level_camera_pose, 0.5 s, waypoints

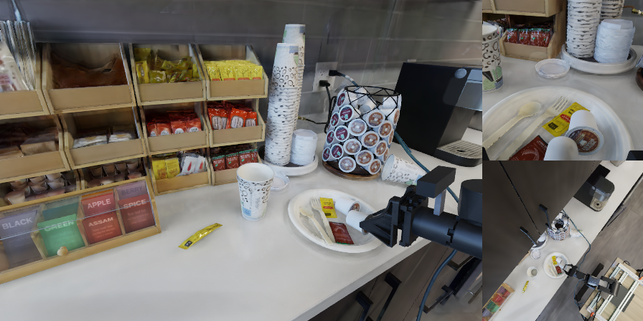R 297 362 397, -55 24 80, 82 -1 57, 41. Camera 405, 1 47 88, 100 -2 0
R574590349445524580582499557041

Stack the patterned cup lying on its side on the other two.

R573590349445524580582499557058
